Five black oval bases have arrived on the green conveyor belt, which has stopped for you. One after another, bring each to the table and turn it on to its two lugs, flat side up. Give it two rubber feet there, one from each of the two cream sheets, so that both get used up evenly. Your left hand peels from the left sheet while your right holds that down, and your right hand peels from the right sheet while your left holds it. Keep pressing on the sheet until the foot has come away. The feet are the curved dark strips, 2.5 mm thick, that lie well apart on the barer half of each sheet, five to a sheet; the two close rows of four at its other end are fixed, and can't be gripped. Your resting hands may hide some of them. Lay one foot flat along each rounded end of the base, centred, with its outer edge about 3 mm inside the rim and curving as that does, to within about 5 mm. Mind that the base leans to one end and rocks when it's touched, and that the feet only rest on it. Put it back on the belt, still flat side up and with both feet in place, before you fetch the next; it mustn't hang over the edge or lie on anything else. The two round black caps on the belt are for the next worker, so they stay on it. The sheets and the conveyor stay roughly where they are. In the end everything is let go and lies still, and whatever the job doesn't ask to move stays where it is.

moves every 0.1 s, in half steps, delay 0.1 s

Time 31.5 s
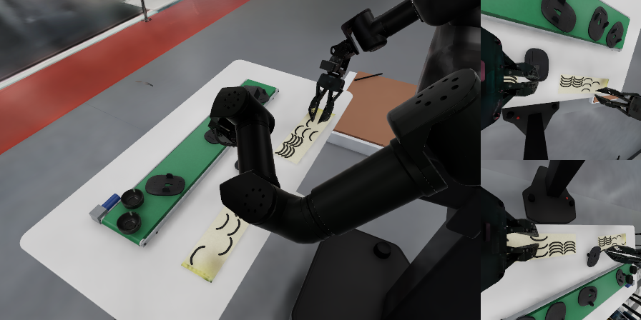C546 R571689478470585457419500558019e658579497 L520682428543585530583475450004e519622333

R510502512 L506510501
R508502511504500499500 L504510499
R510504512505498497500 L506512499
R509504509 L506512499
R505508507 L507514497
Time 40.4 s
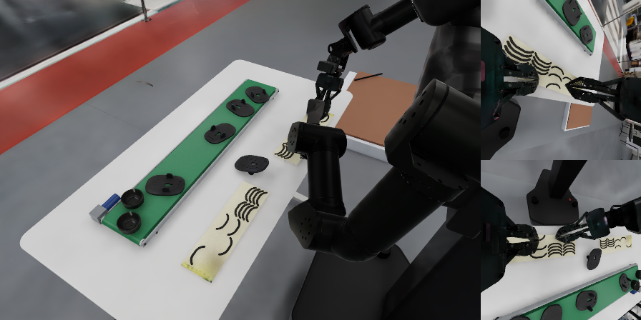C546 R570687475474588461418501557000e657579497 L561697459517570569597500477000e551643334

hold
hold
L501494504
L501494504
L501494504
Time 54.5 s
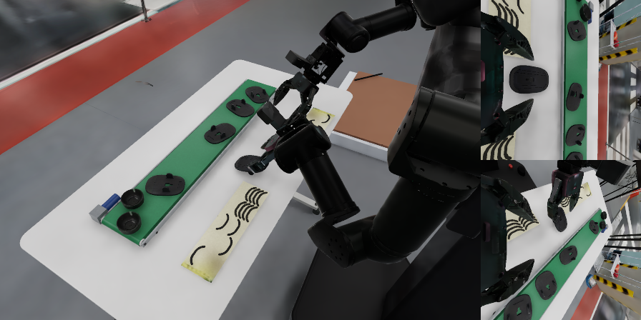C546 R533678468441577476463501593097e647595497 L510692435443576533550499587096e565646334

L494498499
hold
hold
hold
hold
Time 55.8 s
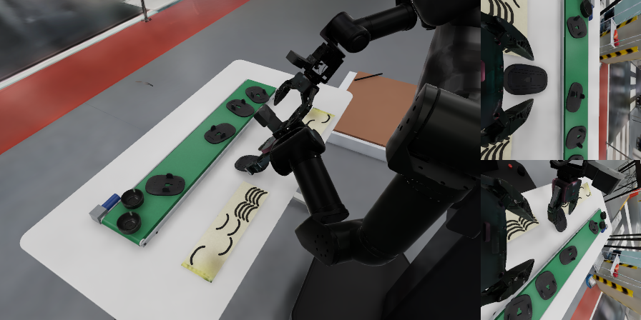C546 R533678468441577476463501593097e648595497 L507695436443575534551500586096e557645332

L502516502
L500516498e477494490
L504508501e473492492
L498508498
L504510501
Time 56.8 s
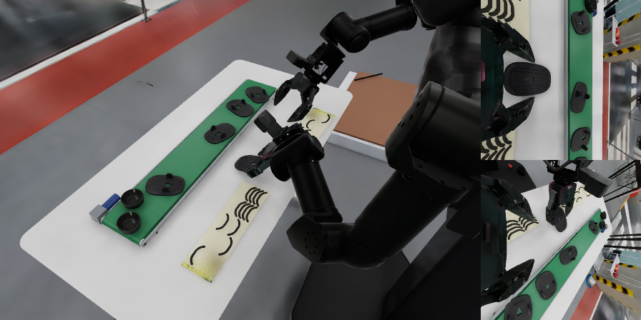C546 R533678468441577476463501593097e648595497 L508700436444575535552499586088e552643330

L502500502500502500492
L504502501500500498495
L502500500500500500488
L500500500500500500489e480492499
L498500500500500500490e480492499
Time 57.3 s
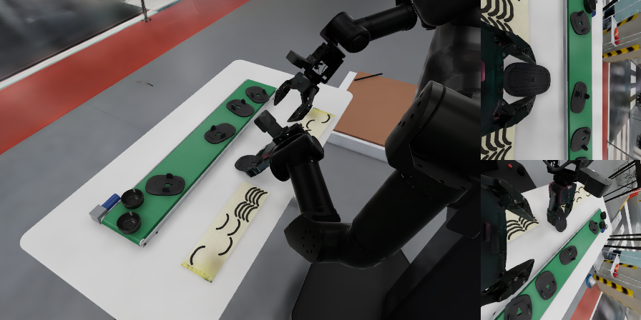C546 R533678468441577476463501593097e648595497 L508700436444575535552499585080e551643330

L496500499500500502490
hold
hold
hold
hold
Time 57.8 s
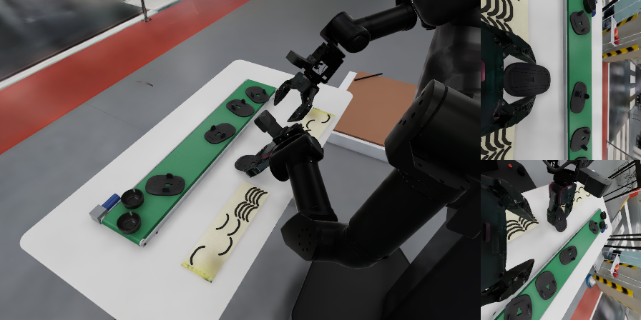C546 R533678468441577476463501593097e648595497 L508700436444575535552499585080e549642330

hold
R496498499499514506500 L498492500502500502490
R492494497498526512500 L498482500503500507490
R498498490496530512500 L498466502506500513490
R496500489496530512500 L502460502510500516490
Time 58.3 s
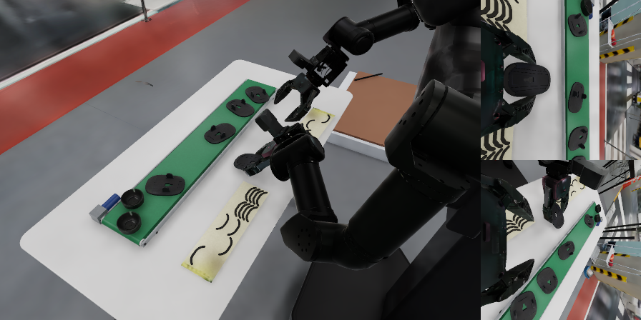C546 R531676469433573484476499597097e650595496 L507697436441572536552500585080e548642328

R496500489498530512500 L493450503513500518490
R496500489496532512500 L487442504513502520490
R497500483491526509500 L477446507511502518490
R497500483487522508500 L468454509510500514490
R494498487476514509500 L452464511507500509490
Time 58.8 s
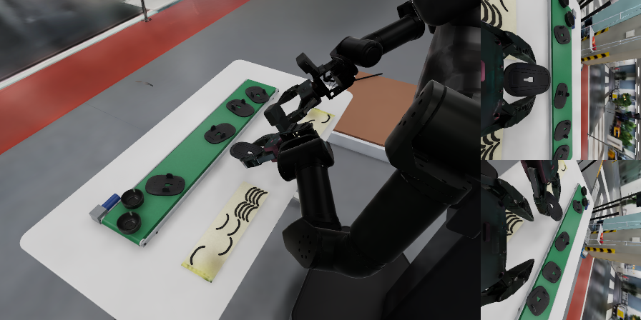C546 R529675467424565501503502600097e652598494 L503685437430558542552500585080e548642324

R494500485467508507500 L442470511
R494500501469508505500 L428482509
R494500501471506508500 L422490510
R496502501481504505500 L444496506
R500504502484504502500 L444496506
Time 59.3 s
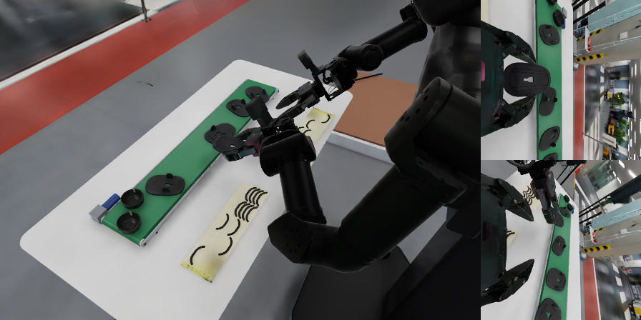C546 R527674464419558490509529595097e654598493 L488680439429555544552500585080e541639326

R494496497477504505500 L438500511
R494498501481504505500 L436494508500496500490
R496502501479504505500 L438492511
R493498495471506506500 L433496514
R496502499479504503500 L446494508
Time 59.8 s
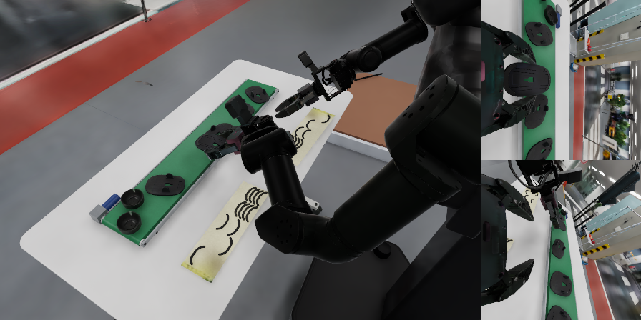C546 R526673463416552482510548587097e655599493 L474681441429556543551500586080e536636330

R494500499479504505500 L454494509
R490496497471506508500 L451498513
R493500495469506507500 L446504508497498495490
R492500497469506507500 L454512507494498489490
R490498497467508507500e505530483 L468520509492500485490e467470531
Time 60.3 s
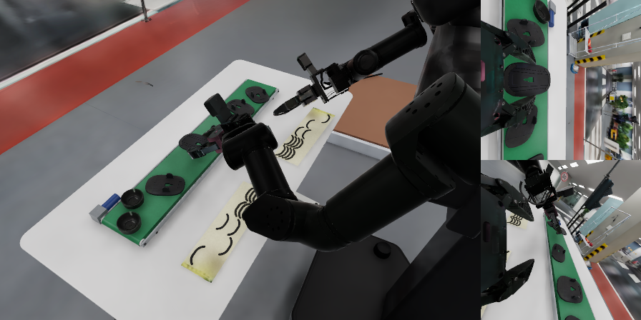C546 R524671462413541473510569572097e655602491 L462682443430559541551500586080e531632335

R490498497467506507500e505532483 L473524504490500484490e469468532
R496502497481504503500 L486516502493502491490
R496502501481504503500 L497512504495500491490
R493494495471506508500 L504518503492500487490
R493500495467506507500 L499514504494500487490
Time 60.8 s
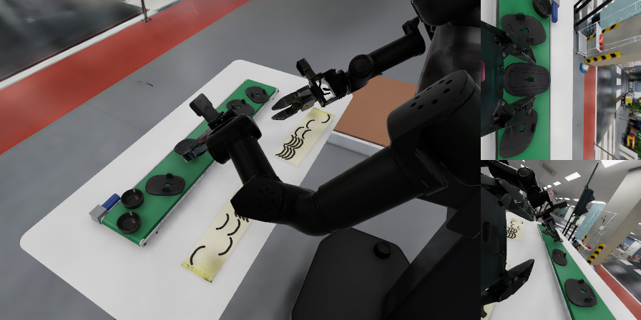C546 R522670460409528469509585552097e656608488 L458688443438569537551500586080e526627341

R493500495467506507500 L496510501495500491490
R490498497467506507500 L500510502497500493490
R491498495467506507500 L501510504e489486508
R491498495469506507500 L501508504e487488504
R491496495467506507500 L498510500
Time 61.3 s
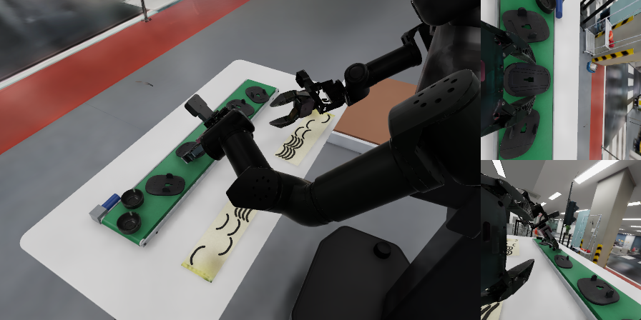C546 R520668459406512467504597523097e654614484 L458691443443574534550499586080e524624345

R491498495467506507500 L500506502498500500517
R491498495467506507500 L500500502500500500517
R492500497481504505500 L501498504500502500514
R496500499 L502500502500502500507
hold
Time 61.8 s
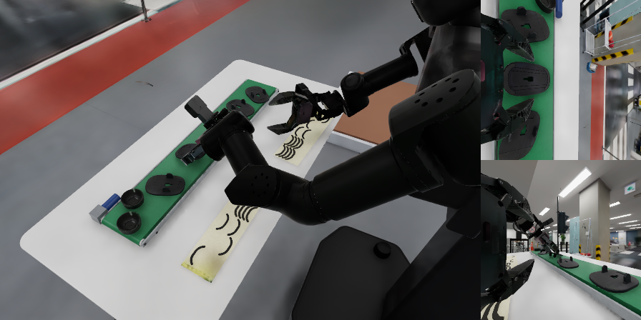C546 R518668458405500470500600499097e652620480 L458692443443574534551500586095e524623345

hold
hold
L495470495
L489442490
L476436472502494500500
L473454451502490500500
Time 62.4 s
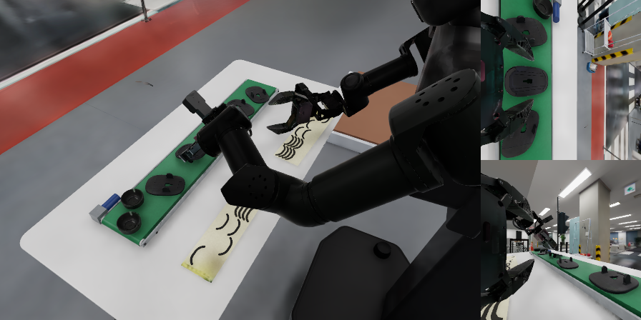C546 R518667458405499470499600500097e652620480 L457686441443575533551500586096e522622342

L473468439500488500500
L477486436500488500500
L478496434502488500500
L484504447500490500500
L485502453500488500500
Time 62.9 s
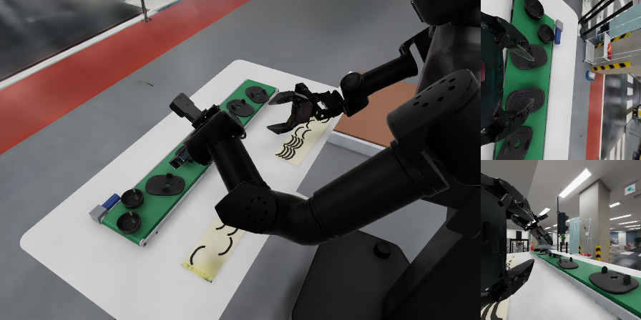C546 R518667458405499470499600500097e652620480 L450681426439575528542500591096e520623332

L485502451502484500500
L489504464502488500500
L494504473500490498500
L492500471500486500500
L491500478500490500500
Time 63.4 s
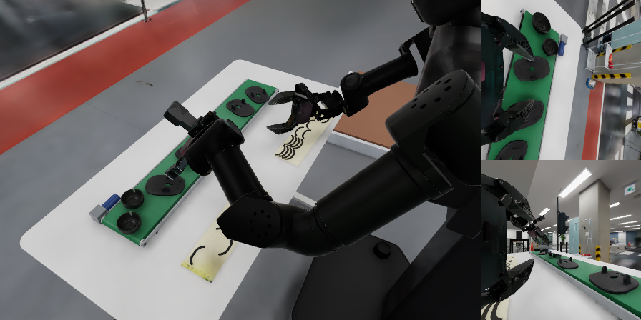C546 R518667458405499470499600500097e652620480 L448681418437575522534500594096e521624328

L497504483502490500500
L493504477502486500500
L498506484500490498500
L498504490500490498500
L496502487500486500500
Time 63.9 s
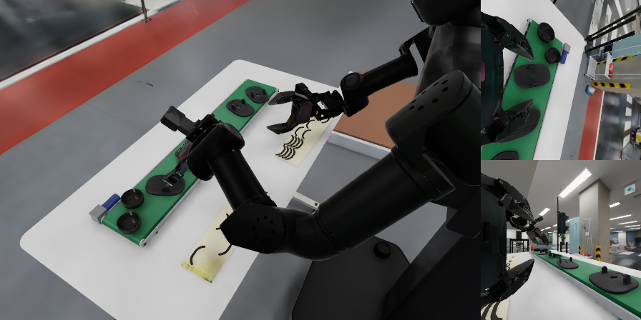C546 R518667458405499470499600500097e652620480 L445681412435574516524500597096e523626326

L499504492500490500500
L501508492500490500500
L498508490502488500500
L501508492502490498500
L501512494500488498500
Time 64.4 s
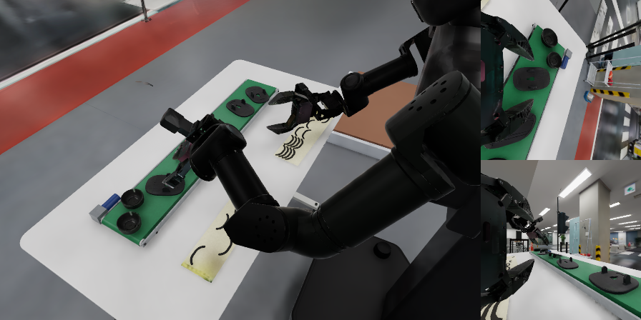C546 R518667458405499470499600500097e652620480 L444682409433574509514500599096e524627328

L500514498500486500500
L504512501500490500500
L504508499
L502504498
L502504500
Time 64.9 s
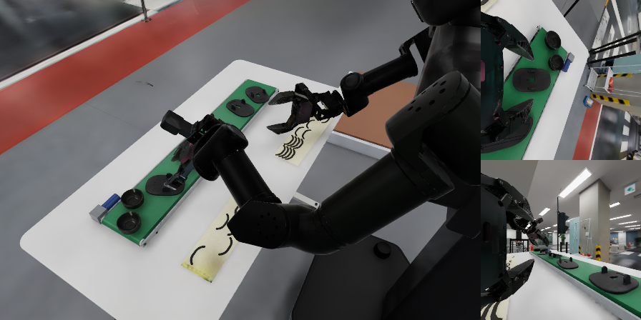C546 R518667458405499470499600500097e652620480 L444684409433574505507500600096e526628331

L502504500
L504502501
hold
hold
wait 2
L500508500500500500482
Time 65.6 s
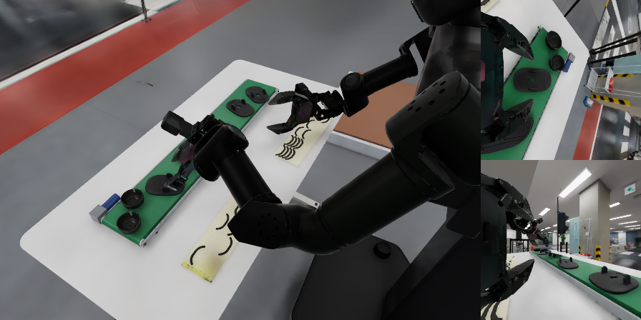C546 R518667458405499470499600500097e652620480 L444684408433574504506500600096e526628331

L502518500500500500482
L502522500500500498485
L504522501500500498492
L502518500
L504518501
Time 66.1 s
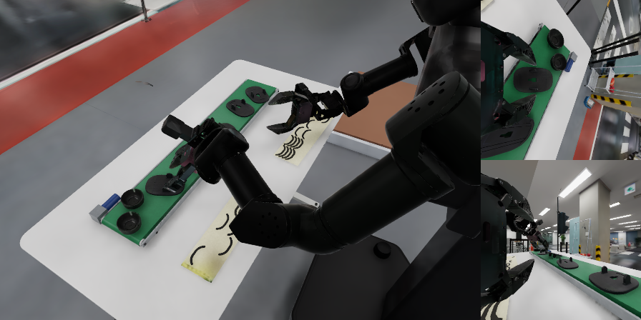C546 R518667458405499470499600500097e652620480 L444688409433574504506499600078e527629331

L502512500
L502512500
L502514500
L502514500
L502508500500500500470
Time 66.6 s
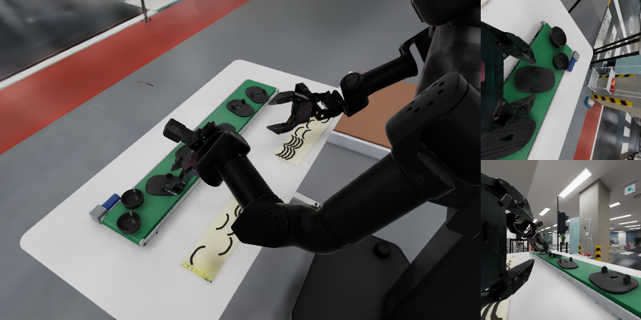C546 R518667458405499470499600500097e652620480 L445691409433574504506499600078e527630332

L500502500500500500470
L500502502500500500476
L500502502500500500488
L500502500500502500488
L500502500500502500488
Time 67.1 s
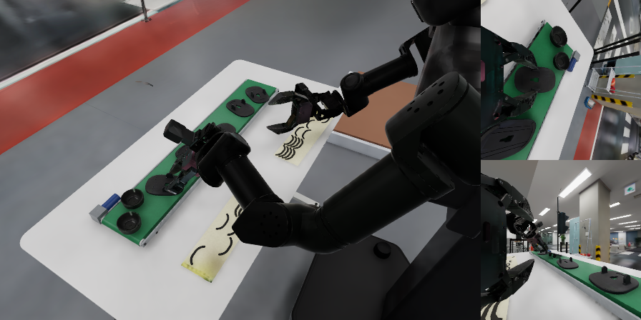C546 R518667458405499470499600500097e652620480 L445691409433574504505499600060e528630332

hold
hold
R493500495 L500484498
R483500489500504500500 L500466498
R480498487500506500500 L502438502512502498490
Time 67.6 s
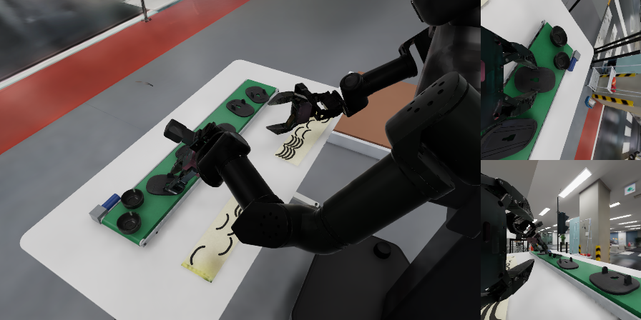C546 R517667458404499471499600500097e652621480 L446690409434575505507500600060e527630331

R482496483498504500500 L501422506525504496490
R490500486 L498438500521502497490
R490500488500504500500 L519450507521504495490
R485498490 L542452519527506494490
R488498486498502500500 L536456516523504495490
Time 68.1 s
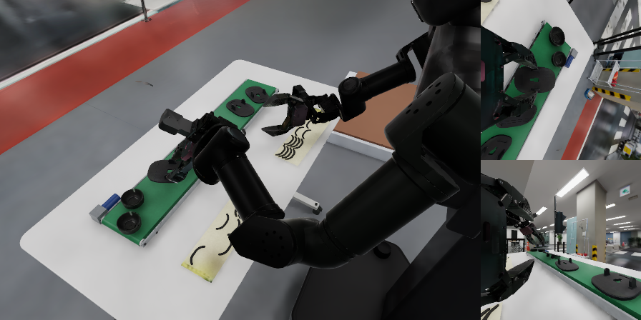C546 R513667456403500475500600500097e651624478 L448678411438576518509484598060e527629323

R488498488498504500500 L546472517523504495490
R486496488 L555480523525504494490
R490498486500502500500 L556490519523504493490
R489498490500504500500 L554490520523504495490
R486496488 L559490521525504494490
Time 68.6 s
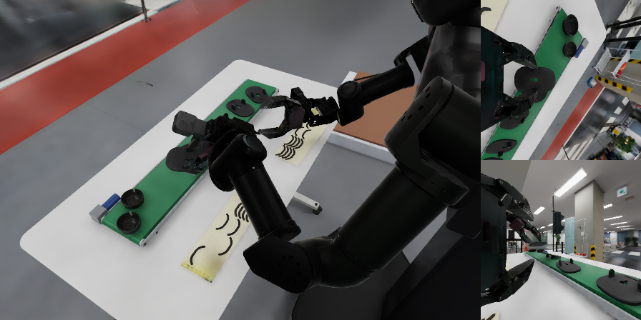C546 R510667453402500478500600500097e649627475 L463671417444573539513461591060e534633315

R488500484500502500500 L556492519523504493490
R488498488500504500500 L556490519523504493490e548520479
R486496486500506500500 L559488521528504492490e552522478
R488498486 L550492520523504493490
R488500484498502500500 L542494515523504493490
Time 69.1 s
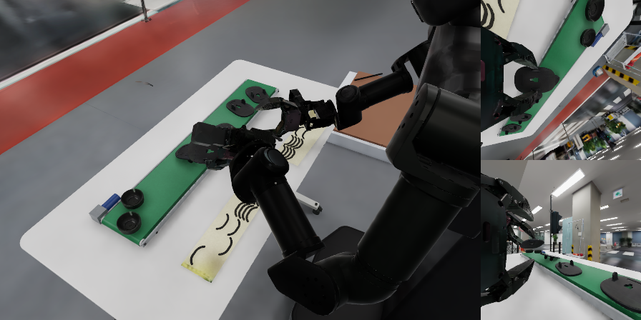C546 R506666450402500482499600500097e648630472 L478669423451565557514441580060e545638308

R486500486498504500500 L546488519531504493490
R482498483500506500500 L545492513534506489490
R483498479 L537496508534506489490
R483496477498504500500 L522496503532504491490
R483496481500506500500e494520473 L522500503532506491490
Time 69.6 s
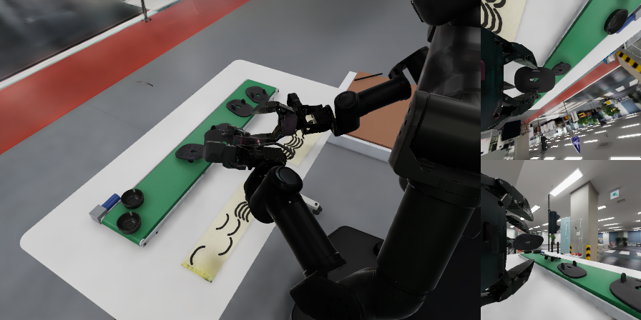C546 R502667447401500486500600500097e646633468 L489667428460549577513419558060e554639302

R487496480500506502500 L514500502534506491490
R490500484498506500500 L512502500532506489490
R492502485498506500500 L510502500532506489490
R493498483498506500500 L508502499532506491490
R495502483 L508504499529506492490
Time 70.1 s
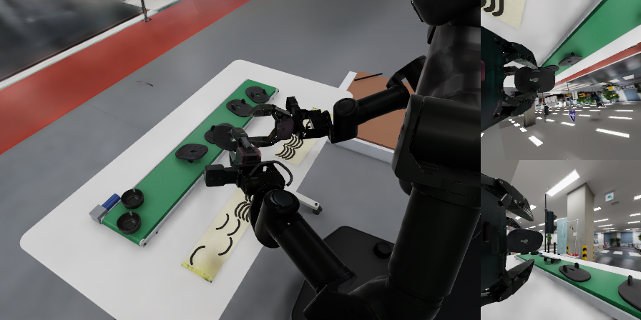C546 R499666443400499491499600500097e644637462 L495666430469525592507404528060e558639298

R495500483500504500500 L508502501528504492490
R498502490 L506502501519502493490
R498502486498504500500 L508500503521504493490
R496502489 L509496505528506492490
R496502485 L505500505519504493490
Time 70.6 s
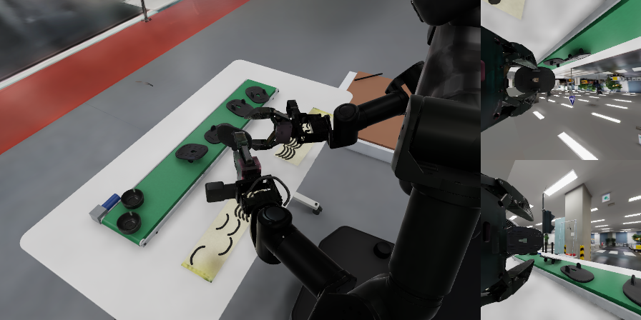C546 R497666441400499495499600500097e643639459 L497666430474507596502400507060e559640299

R499502496 L500500502507502497490
L498496502
L496494501
L496496501
L498494502
L498496502
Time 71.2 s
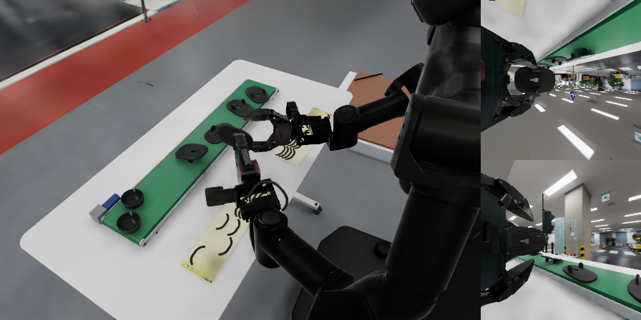C546 R497666439400499495499600500097e643640457 L498666431476499597499400499060e558640301

hold
hold
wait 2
R493500495500502500500
R483500491
R482498485
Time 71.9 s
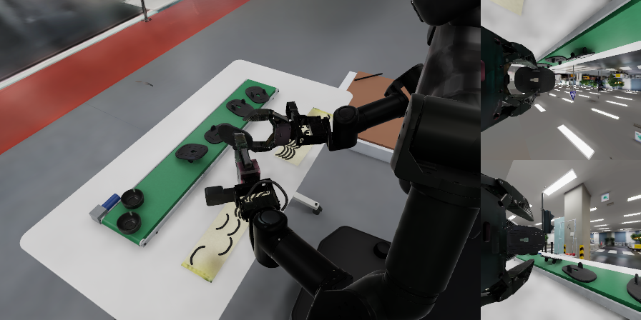C546 R496666439400500496500600500097e642640457 L498666431476499597499400499060e558640301

R486498488
R490498486
R490500486500500498500
R492500487
R492498485
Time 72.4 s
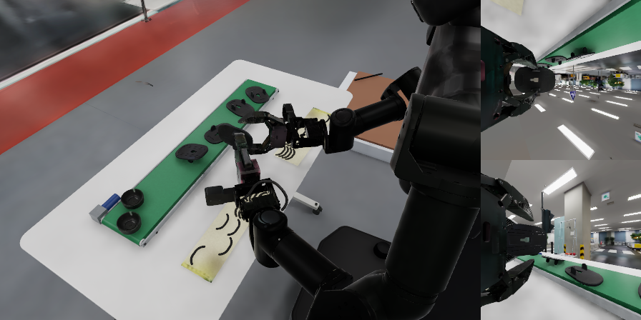C546 R493666436400500496500600500097e639641455 L498666431476499597499400499060e558640301

R496498489
R496500489
R494500489
R496500489500500500471
R497498493500500500471
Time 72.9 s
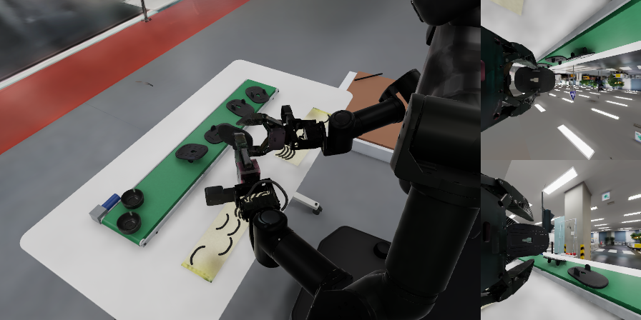C546 R491666434400501496501600500095e638642453 L498666431476499597499400499060e558640301

R498500498500500500475
R500498498500500502488
R500498498500500500488
R500498498500500500488
hold
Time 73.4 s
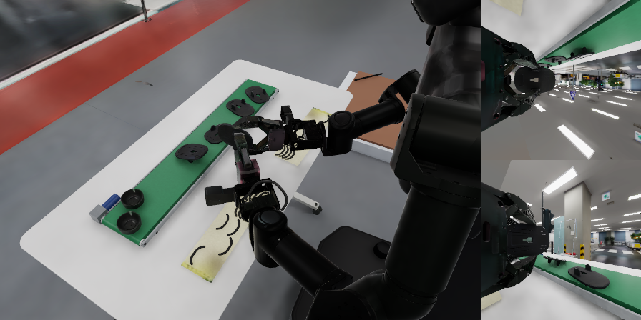C546 R491666433400501497501600500080e638642453 L497666431476499597499400499060e558640301

hold
hold
L502500498500500500516
L502500498500500500516
L500502498500500500514
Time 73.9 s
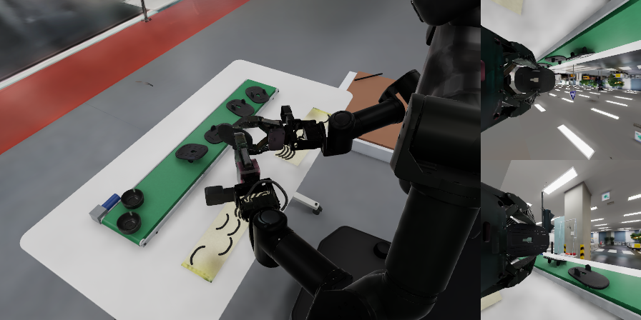C546 R491666433400501497501600500080e638642453 L498666431476499597499400499065e558640301

L498502498500500500506
L495502479496510514500
L490502460490520525500
R506508499512498490490 L478502446488522528500
R512518500525496480490 L478498446488522528500
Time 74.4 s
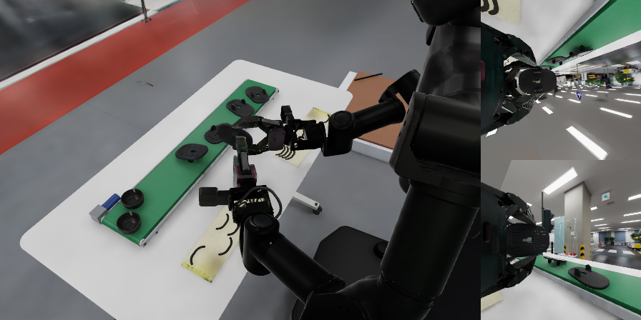C546 R491667433400502496502600501080e638642454 L498666426486501599510401502075e552637297

R520520503530494478490 L478500446488522528500
R522522503530494478490 L480500444488524528500
R524524504530494476490 L482504445488524528500
R524524502530494476490 L480506444488524528500
R522522503532494477490 L482508447488524528460
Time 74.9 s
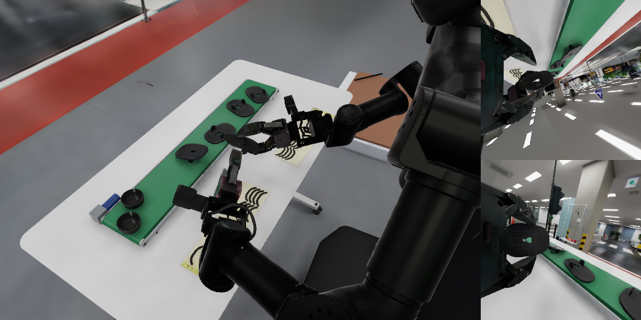C546 R497673433403523495521595525080e640639460 L494666413504509599534406507075e540627290

R522524501530492476490 L482508447488522528460
R520524501530492478490 L486510445490522529460
R518526503532494479490e492494511 L486512445490524529468
R516528500530494476490e487498506 L486514447488524528481
R514528502530494478490 L484512447488522528489
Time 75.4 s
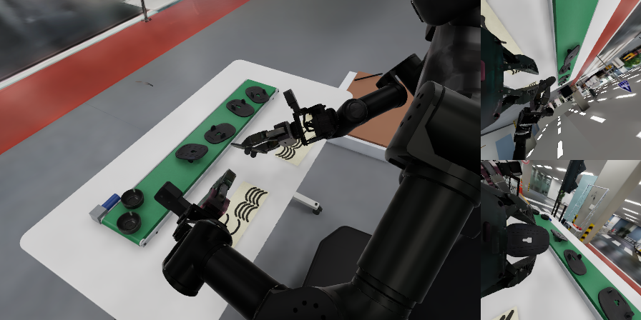C546 R503681434411545500538577552080e640636465 L492669399522523595558419506030e532618287

R510524503530494478490 L486514445490522529500
R510530502530494476490 L488516446490524529500
R504522501530494478490 L488516448488524526500
R504522503530494476490 L488514448488522528500
R500518502532494477490 L488518450490522529500
